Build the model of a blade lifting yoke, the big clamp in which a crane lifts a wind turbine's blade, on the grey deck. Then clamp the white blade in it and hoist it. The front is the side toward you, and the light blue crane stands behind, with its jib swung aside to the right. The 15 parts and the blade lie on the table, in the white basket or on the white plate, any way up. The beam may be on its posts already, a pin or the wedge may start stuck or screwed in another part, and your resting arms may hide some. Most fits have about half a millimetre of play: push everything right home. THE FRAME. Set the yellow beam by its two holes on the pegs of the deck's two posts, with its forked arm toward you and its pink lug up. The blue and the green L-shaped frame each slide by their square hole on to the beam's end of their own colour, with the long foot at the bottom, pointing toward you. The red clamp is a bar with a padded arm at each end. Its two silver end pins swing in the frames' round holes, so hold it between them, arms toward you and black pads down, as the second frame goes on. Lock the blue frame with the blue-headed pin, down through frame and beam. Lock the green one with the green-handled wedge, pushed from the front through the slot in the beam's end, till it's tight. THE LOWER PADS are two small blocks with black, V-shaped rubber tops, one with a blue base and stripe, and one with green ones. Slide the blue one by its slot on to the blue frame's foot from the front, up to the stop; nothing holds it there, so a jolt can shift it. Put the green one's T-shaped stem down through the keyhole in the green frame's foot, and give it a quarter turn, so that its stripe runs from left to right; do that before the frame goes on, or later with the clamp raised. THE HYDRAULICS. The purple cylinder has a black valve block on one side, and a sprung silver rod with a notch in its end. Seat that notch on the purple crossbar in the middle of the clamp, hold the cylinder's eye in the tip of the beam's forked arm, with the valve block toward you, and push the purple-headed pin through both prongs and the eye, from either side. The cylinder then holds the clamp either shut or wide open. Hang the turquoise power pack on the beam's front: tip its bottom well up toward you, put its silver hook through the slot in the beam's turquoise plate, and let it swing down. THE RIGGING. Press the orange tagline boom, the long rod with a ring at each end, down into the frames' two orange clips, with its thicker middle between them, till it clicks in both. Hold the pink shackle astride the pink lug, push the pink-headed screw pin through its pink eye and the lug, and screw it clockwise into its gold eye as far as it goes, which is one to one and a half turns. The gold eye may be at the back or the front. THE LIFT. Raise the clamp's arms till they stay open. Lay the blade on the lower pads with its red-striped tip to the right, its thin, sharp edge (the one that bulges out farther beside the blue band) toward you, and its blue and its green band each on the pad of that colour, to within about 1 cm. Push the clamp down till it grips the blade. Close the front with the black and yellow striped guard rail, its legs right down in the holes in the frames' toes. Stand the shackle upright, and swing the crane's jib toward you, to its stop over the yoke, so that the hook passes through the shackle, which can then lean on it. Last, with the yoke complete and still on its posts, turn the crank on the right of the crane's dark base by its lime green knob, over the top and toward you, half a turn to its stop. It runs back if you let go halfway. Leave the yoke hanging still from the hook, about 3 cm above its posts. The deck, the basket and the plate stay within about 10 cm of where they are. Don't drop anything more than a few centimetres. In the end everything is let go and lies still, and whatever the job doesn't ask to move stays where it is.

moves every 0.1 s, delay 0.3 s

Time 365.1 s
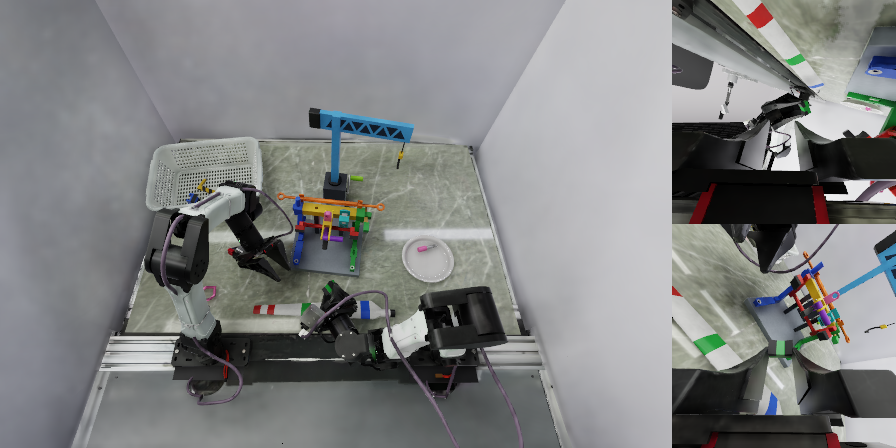C560 R503712321451512586556429542036 L472707327549565441554531578041

R548521511492517506490 L486508498524499510495
R548519513493518506490 L498517500525497511493
R547518514493518507490 L509524506525495512500
R546518515494519508490 L523530512525495511495
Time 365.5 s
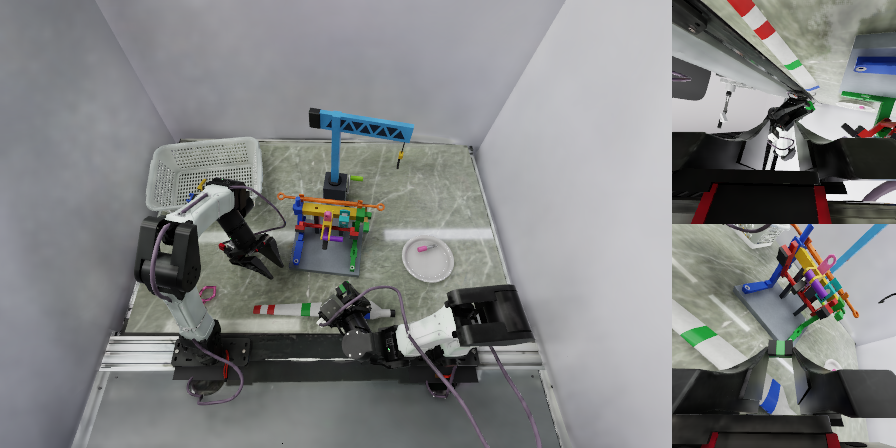C560 R513714322458516590570443543036 L468705328547573450551523583039

R546517516495520509490 L533531517525495511500
R537515512497516505490 L526524522520495508500
R534513512498516506490 L528522526519494507500
R532512514498517507490 L530521528519494507500
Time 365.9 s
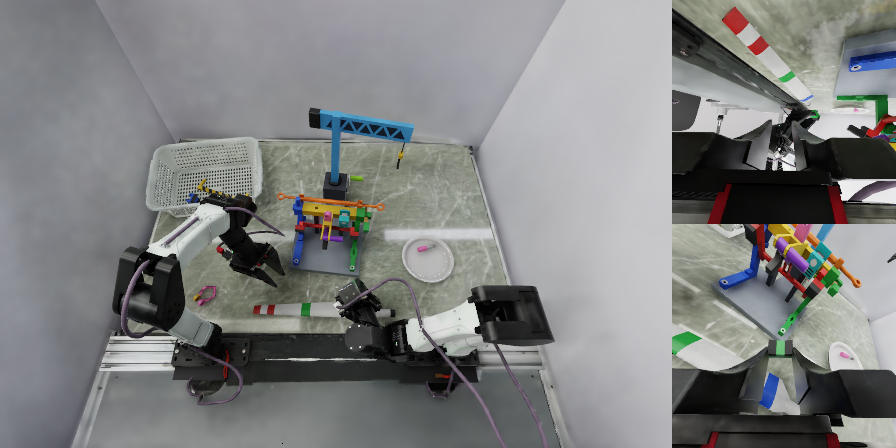C560 R521716326469519593584459536036 L471709324541586469548509587033

R530509519498519511490 L534522526519495507500
R526506522499520513490 L537519525519497506500
R517503523500520514490 L530516528517496505500
R509501524501520515490 L525516528515495505500
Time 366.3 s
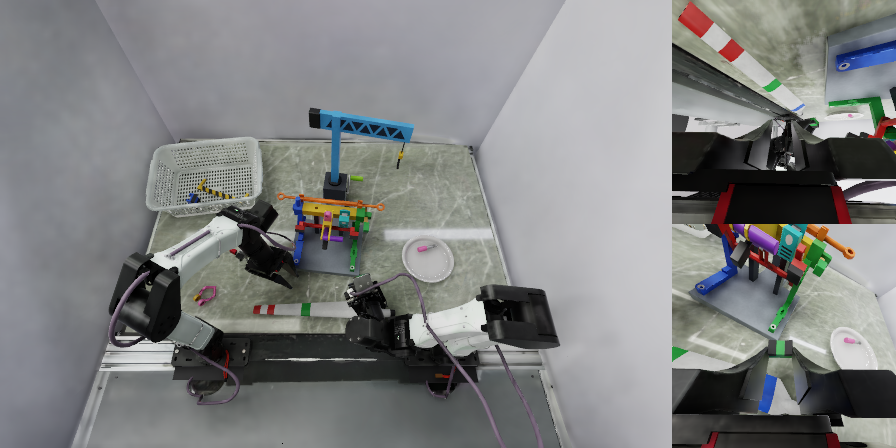C560 R527718330480522595593472526036 L480715326536592482547499588032

R497500526502519514490 L519514526512496505500
R490499528503518513490 L516510524511497504500
R484499527503515509490 L511507521509497503500
R482498525504512506490 L509503520508498502500
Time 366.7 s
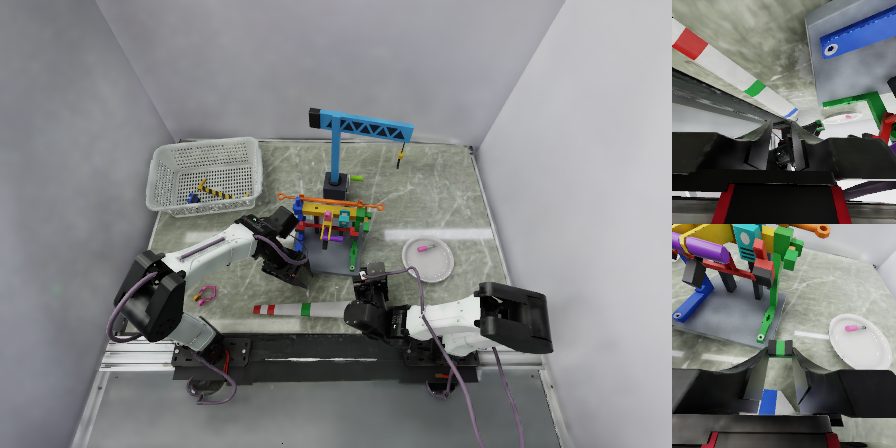C560 R530718337494522597599489508036 L488718328533594492546491588032

R490498517503508503490 L507501519507499501500
R494500514503506500490 L507501517507499500500
R497501514503505499490 L507501517506500500500
R498502512502505498490 L507501517506500500500
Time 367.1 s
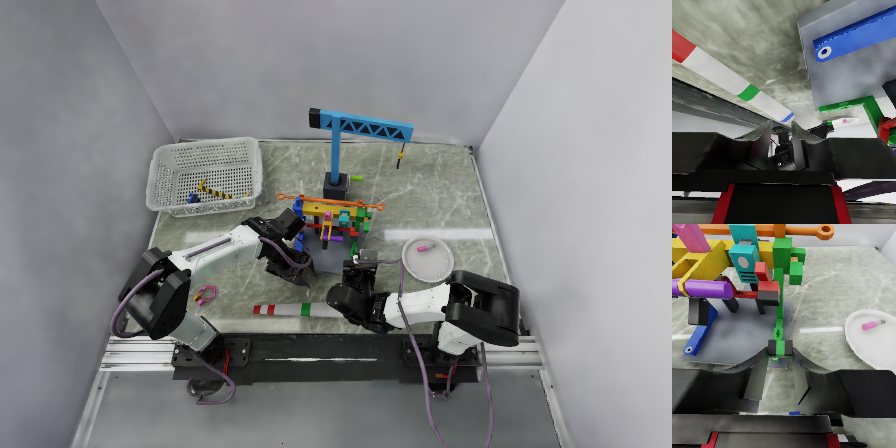C560 R522718345503522597600501496036 L490720329530595496545490589032

R502504513502504496490 L507500514506500500500
R506505513501503495490 L505499510505500500500
R508507513501502494490 L503498505503500500500
R507508510500501493490 L501499502
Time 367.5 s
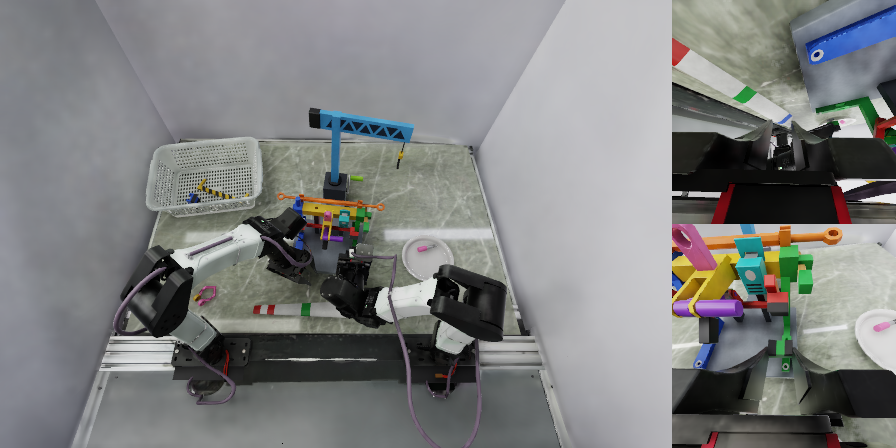C560 R519717349506521598600507493036 L491721331530595498544488589032

R505509507499499493490
R506511506499499492490
R507513506499500492490
R508514505498500491490
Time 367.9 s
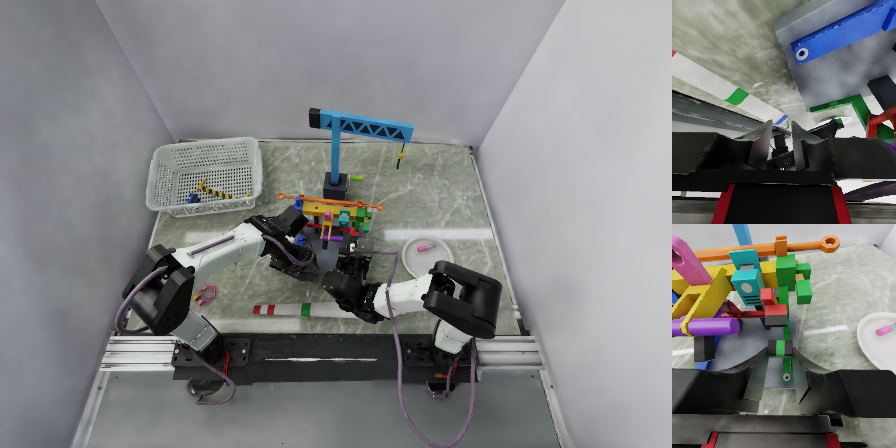C560 R519717353508519598599508490036 L492720334530595502544484588032

R508515503498500491490
R508514503498500492490
R508513501498500492490
R508513500498500492490
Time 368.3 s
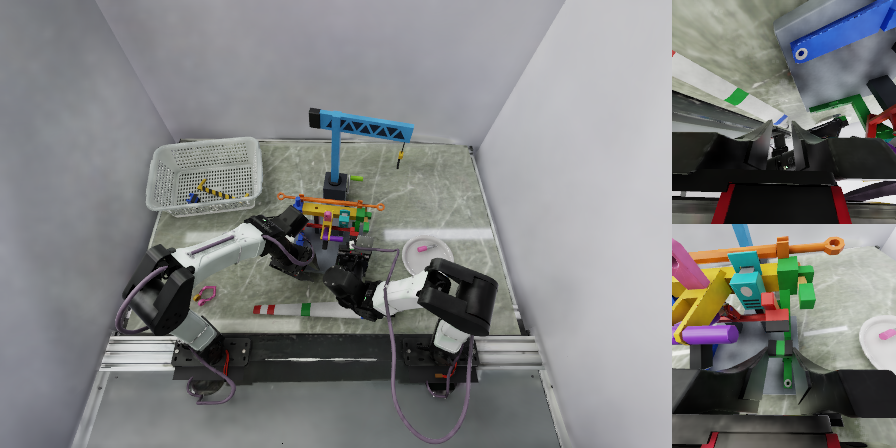C560 R519717355508519598599508490036 L492720334530595502544484588032

R507511498498500492490
R508511498498500492490
R508512498498500492490
R508512498498500492490
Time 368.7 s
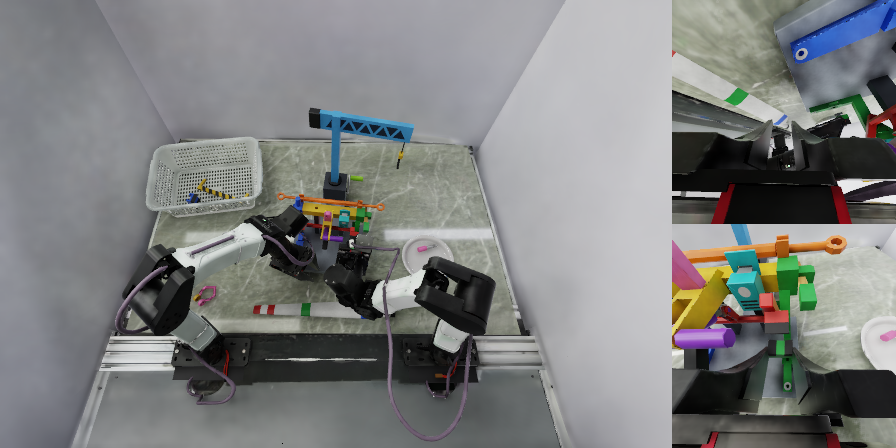C560 R519718356508518598599508490036 L492720334530595502544484588032

R508511498498500493490
R507508498499500495490
R506505498499500497490
R503503499
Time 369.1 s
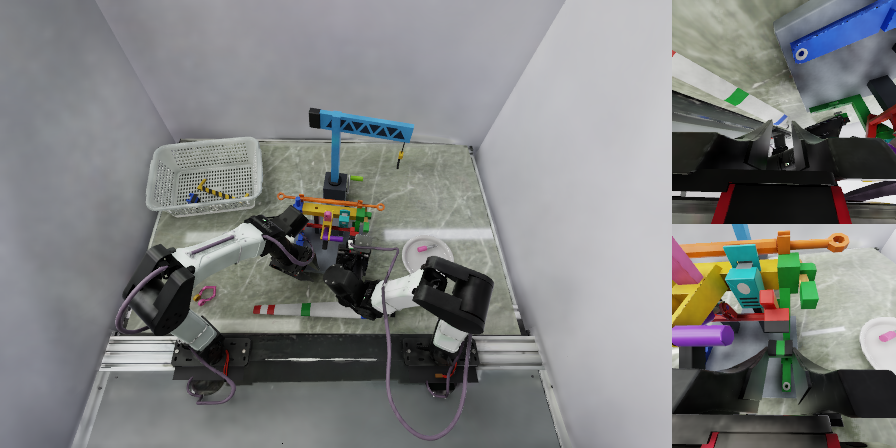C560 R520719356509519598599505490036 L492720334530595502544484588032

hold
hold
hold
hold
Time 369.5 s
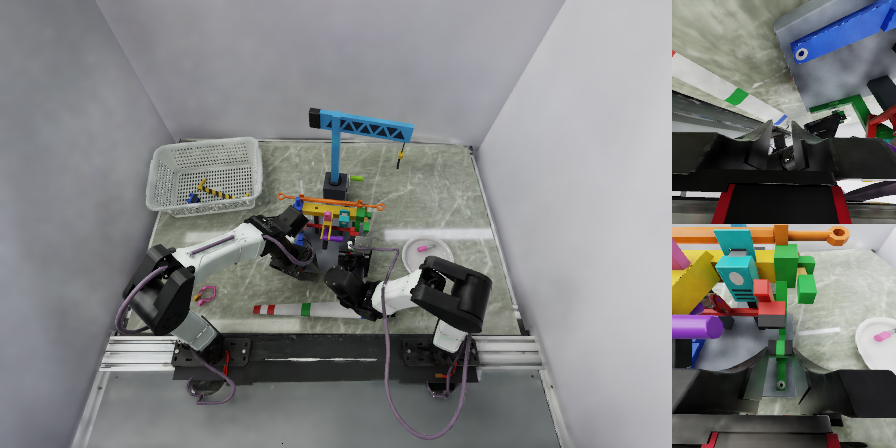C560 R521720356509520598600501491036 L492720334530595502544484588032

R501501500501500500490
R501502501
R501503501
R501502501
R500501501
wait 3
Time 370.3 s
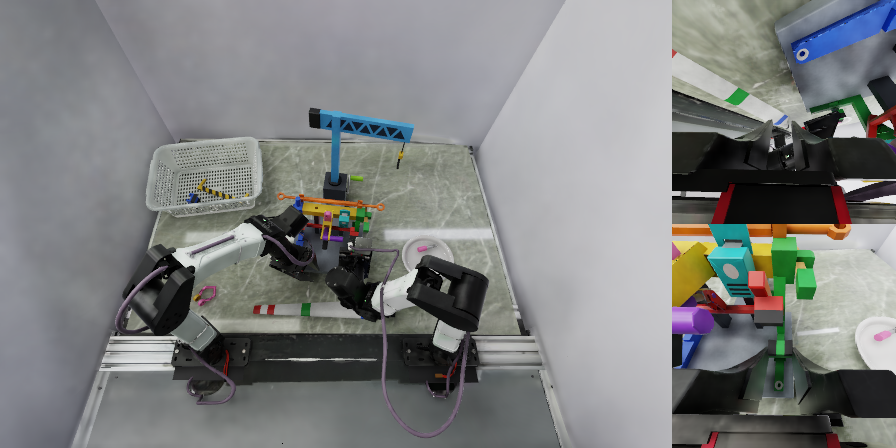C560 R522722356509519598600500491036 L492720333530595501544485588032

R499498500
hold
hold
hold
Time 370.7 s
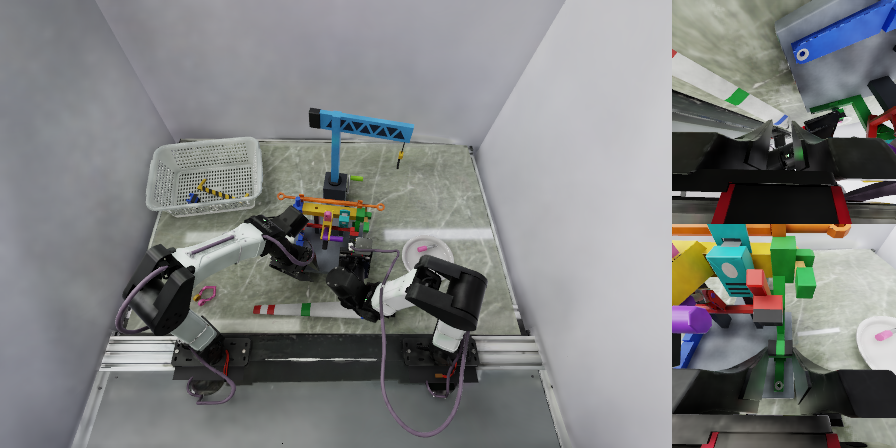C560 R522722356509519598600501491036 L492720333530595501544485588032

R500500500
R500501500500500499490
R500502500
R500504500
R500505500
R500505500
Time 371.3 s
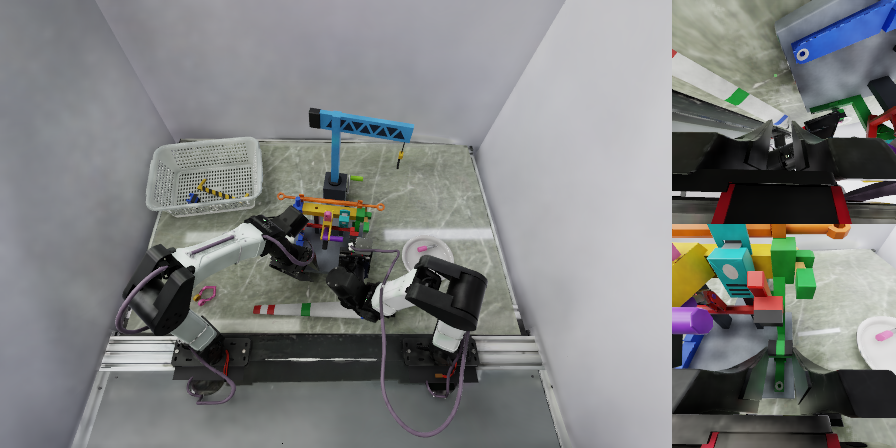C560 R522722356509519598600501491036 L492720333530595501544485588032

R500503500
hold
hold
hold
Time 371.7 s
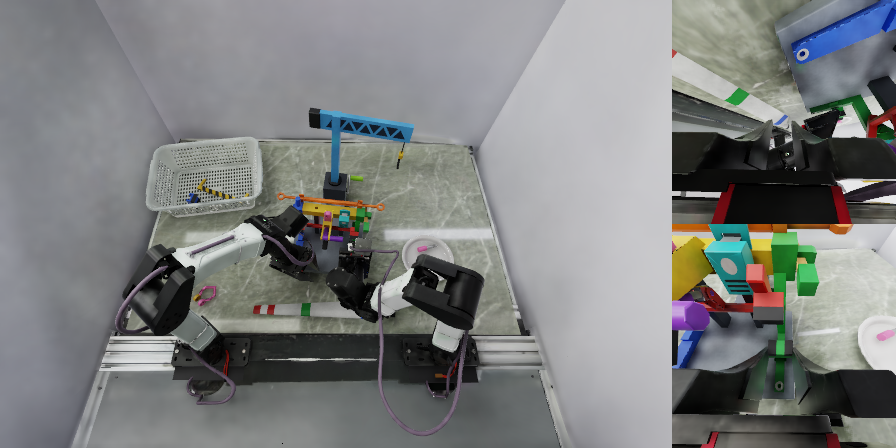C560 R522723356509519598600500491036 L492720333530595501544485588032

R500502500
R500503500
R500504500
R500505499
R500505500
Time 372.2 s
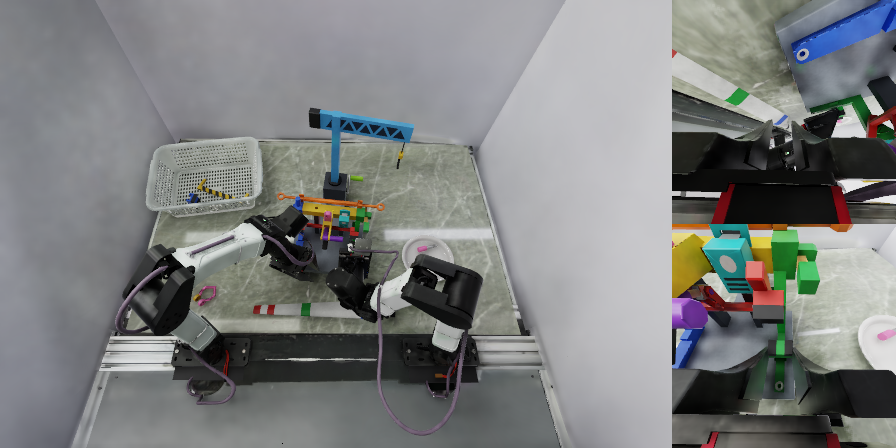C560 R522723356509519598600500491036 L492720333530595501544485588032

R500504499501501500490
R500502499
R500502499
R500502499
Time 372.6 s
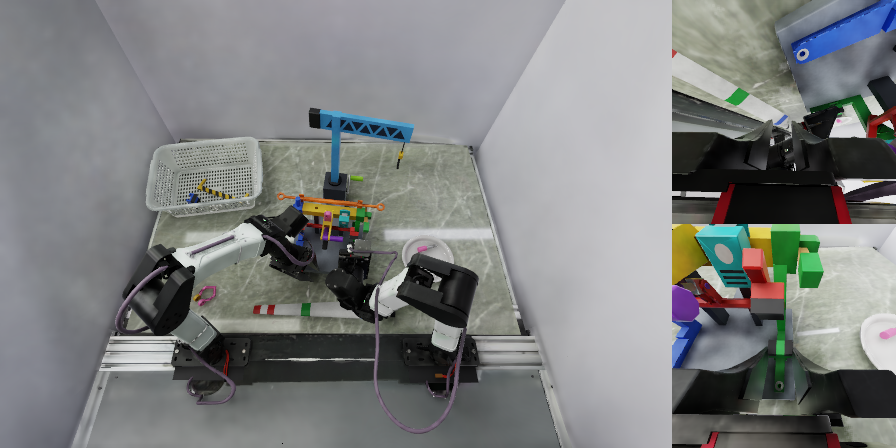C560 R522725356509519598600500491036 L492720333530595501544485588032

R500502499
R500502499
R500502498
R501502499
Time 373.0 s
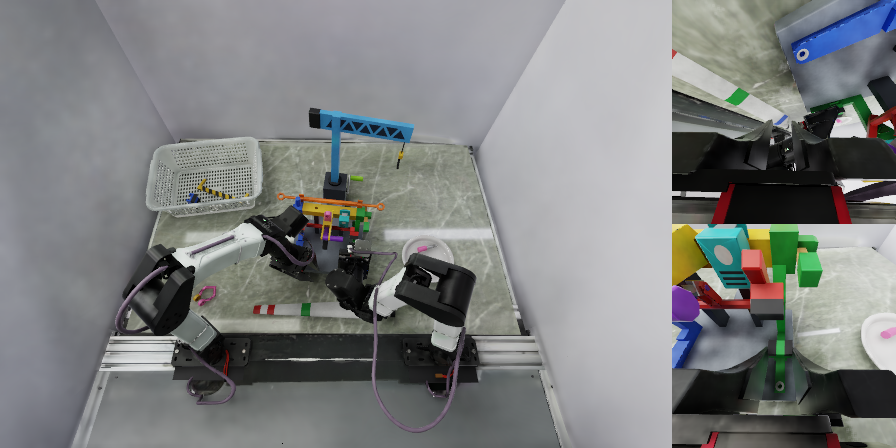C560 R522725357510518598599501490036 L492720333530595501544485588032

R501502499
R501502499
R501502499
R501502499
R501502499
R501502500
R501502500
R501502499
R501502499
R498501500499497499490
R496499501499494500490
R494498501500490500490
R493498501500487501490
R492497501500484501490
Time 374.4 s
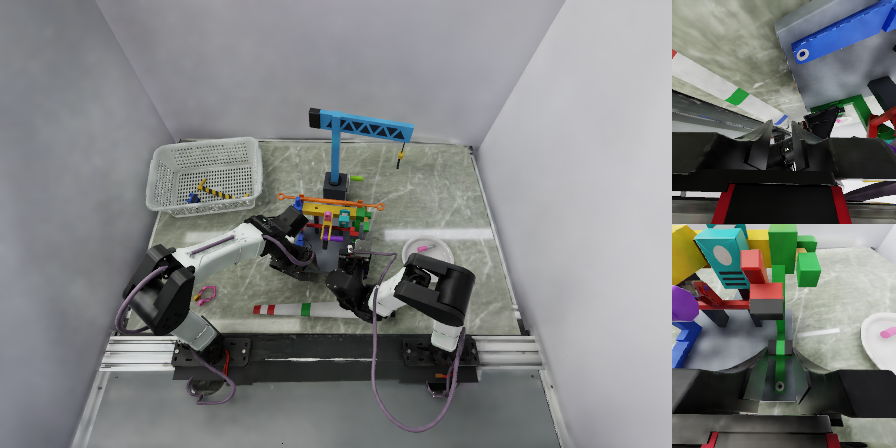C560 R522725357510518598599501490036 L492720333530595501544485588032

R492497501500484501490
R492497501500483501490
R492497501500482501490
R492497501500481501490
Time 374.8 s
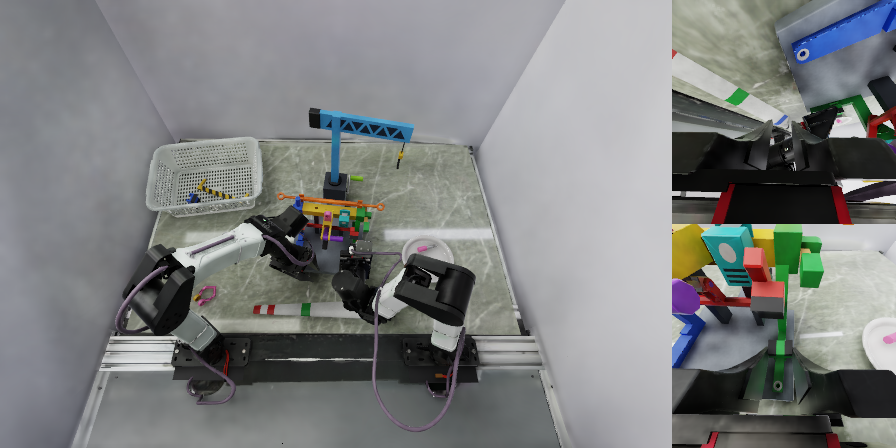C560 R522725356503517598600500497036 L492720333530595501544485588032

R492497500500481500490
R492497500500481500490
R492497500500480500490
R492498499500480500490
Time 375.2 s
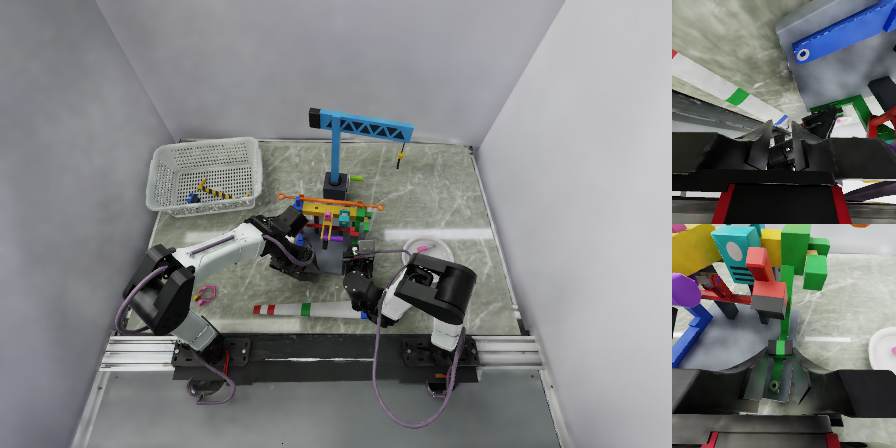C560 R522725356492517598600501508036 L492720333530595501544485588032

R492498499500480500490
R492498498500480499490
R493498498500481499490
R493499498500481499490
